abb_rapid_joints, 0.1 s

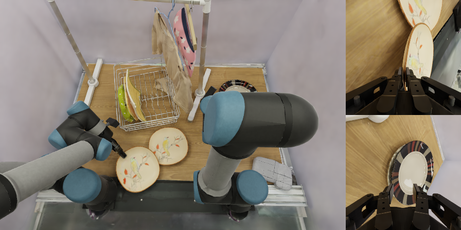R joints -182 -80 149 -193 -116 -56, 421 -292 102, 49 -45 -75, 53 -52 67, 38. L joints -203 -107 156 -125 -129 21, 161 214 78, -42 -51 -75, -47 -59 66, 6. Camera -118 -35 981, 47 2 -88, 1 -100 -1
T_ROB_R: MoveAbsJ [-181.6,-79.9,149.0,-193.2,-116.3,-55.8], vmax, fine, tool0;
T_ROB_R: g_MoveTo 37.8;
T_ROB_L: MoveAbsJ [-203.0,-107.0,156.1,-125.3,-129.1,20.8], vmax, fine, tool0;
T_ROB_L: g_MoveTo 5.9;

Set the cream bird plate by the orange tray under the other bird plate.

T_ROB_R: g_MoveTo 37.9;
T_ROB_L: MoveAbsJ [-206.6,-110.5,155.8,-125.1,-128.8,16.0], vmax, fine, tool0;
T_ROB_L: g_MoveTo 0.0;
